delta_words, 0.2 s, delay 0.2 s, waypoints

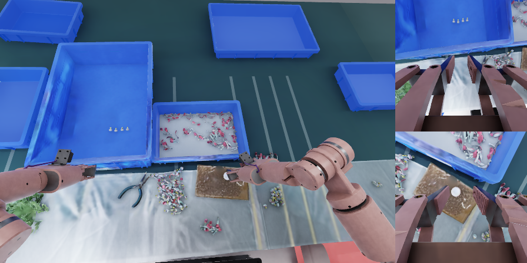R 174 668 185, -15 95 29, 88 -1 48, 45. L -269 565 151, 1 93 37, 100 0 -3, 25. Camera 755, 6 90 43, 100 -6 0

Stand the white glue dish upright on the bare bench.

R left 9 down 32 near 10 tipnear 1 tipright 1 open 1 L right 0 tipaway 0 open 1
